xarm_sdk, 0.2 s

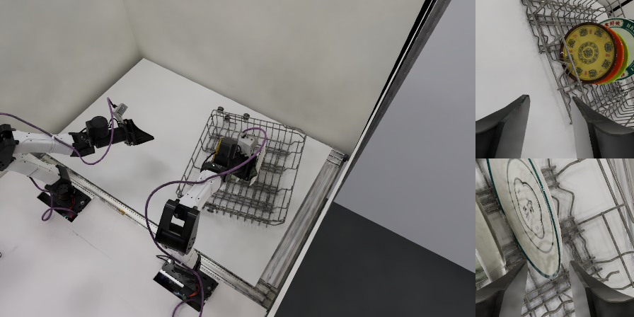R 420 -311 155, 75 -30 -59, -16 -95 28, 41. L 325 108 177, 87 -44 -24, -17 -72 68, 41. Camera -151 -598 1257, 45 28 -85, 53 -85 0
right.set_servo_cartesian([419.5, -310.7, 155.3, 154.8, -49.3, 9.8])
right.set_gripper_position(404)
left.set_servo_cartesian([325.1, 107.9, 177.4, 109.5, -44.2, 49.4])
left.set_gripper_position(412)

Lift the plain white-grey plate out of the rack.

right.set_servo_cartesian([433.8, -322.7, 147.1, 154.7, -48.3, 8.0])
right.set_gripper_position(400)
left.set_gripper_position(399)
